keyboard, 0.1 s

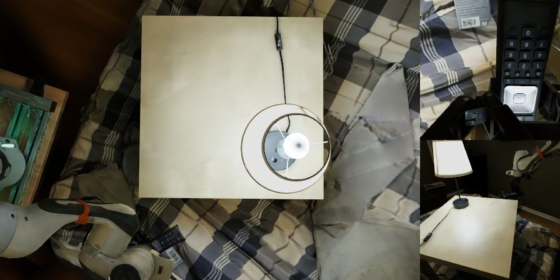R -164 1492 -241, 7 100 4, -49 0 87, 49. Camera 1895, 0 100 6, 100 0 0

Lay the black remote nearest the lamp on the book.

> a2 f14 s6 x40
